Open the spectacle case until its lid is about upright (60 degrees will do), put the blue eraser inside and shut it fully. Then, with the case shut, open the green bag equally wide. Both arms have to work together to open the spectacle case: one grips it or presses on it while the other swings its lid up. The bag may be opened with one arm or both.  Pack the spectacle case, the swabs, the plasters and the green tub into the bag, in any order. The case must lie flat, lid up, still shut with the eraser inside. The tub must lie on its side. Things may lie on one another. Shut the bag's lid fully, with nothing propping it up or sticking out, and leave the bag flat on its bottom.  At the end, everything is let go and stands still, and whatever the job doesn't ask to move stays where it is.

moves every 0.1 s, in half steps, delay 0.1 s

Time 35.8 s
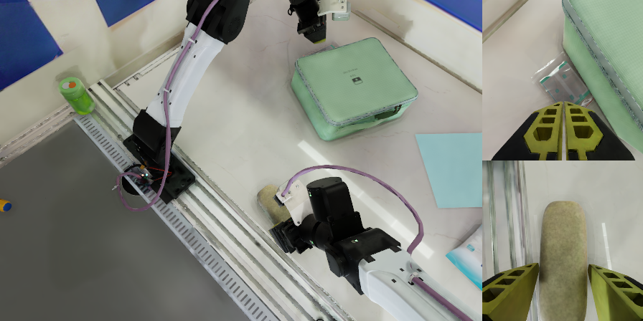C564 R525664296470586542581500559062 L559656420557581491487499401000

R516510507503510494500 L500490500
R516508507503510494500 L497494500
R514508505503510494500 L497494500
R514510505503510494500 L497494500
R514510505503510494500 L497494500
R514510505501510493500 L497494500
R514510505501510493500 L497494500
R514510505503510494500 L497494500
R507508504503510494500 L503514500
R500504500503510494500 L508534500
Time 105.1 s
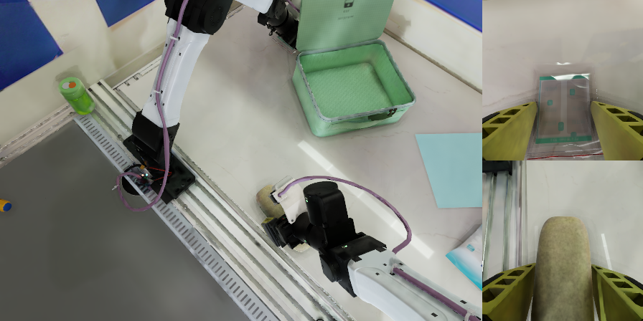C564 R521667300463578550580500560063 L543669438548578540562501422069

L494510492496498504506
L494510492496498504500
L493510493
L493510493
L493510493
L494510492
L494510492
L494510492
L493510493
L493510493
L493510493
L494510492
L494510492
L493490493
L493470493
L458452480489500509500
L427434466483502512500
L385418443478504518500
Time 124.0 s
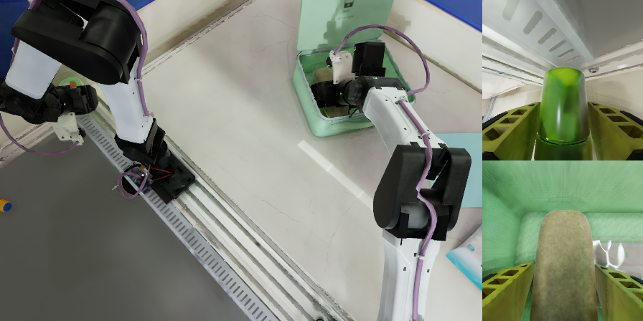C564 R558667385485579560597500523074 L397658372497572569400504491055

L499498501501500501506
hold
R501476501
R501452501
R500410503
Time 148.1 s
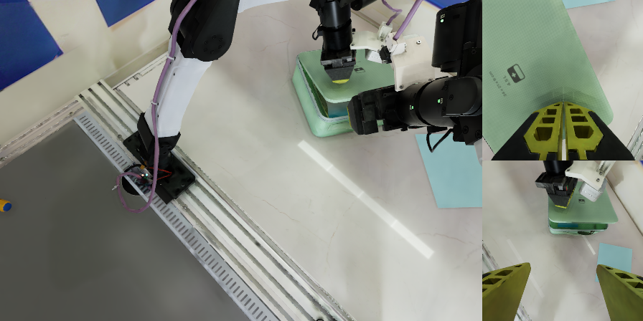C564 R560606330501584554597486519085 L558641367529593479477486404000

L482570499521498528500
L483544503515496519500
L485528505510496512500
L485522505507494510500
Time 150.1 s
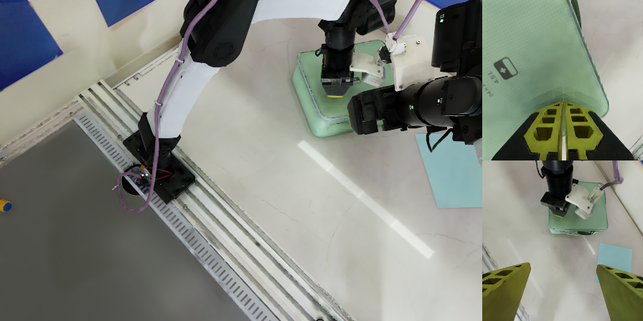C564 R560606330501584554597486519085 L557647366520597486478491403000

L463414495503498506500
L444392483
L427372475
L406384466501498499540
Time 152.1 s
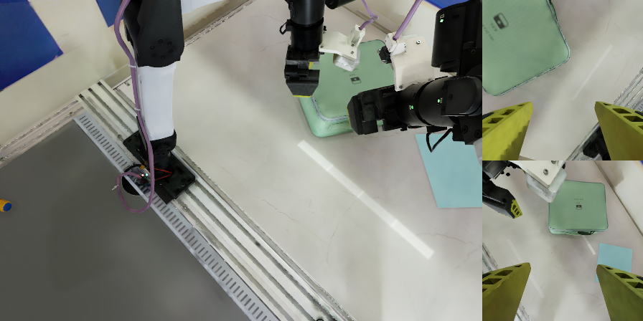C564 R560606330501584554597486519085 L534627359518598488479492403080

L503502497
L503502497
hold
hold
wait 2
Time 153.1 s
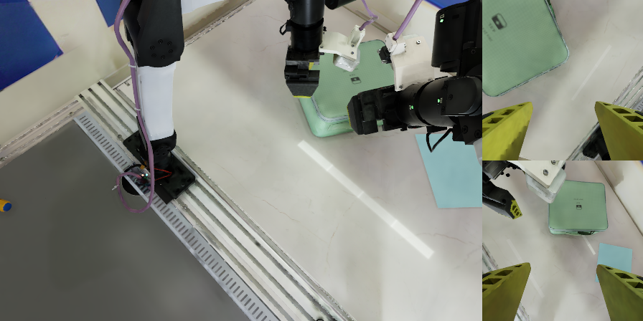C564 R560606330501584554597486519085 L534627359518598487479491403080

hold
hold
hold
hold
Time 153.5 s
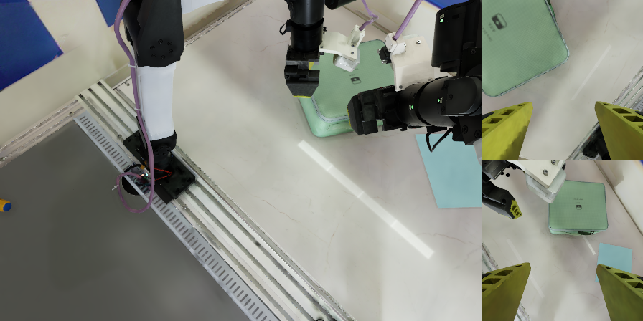C564 R560606330501584554597486519085 L534627359518598487479491403080

hold
hold
hold
hold
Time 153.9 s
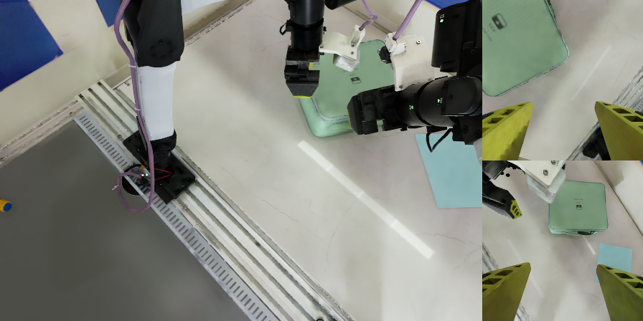C564 R560606330501584554597486519085 L534627359518598487479491403080

done
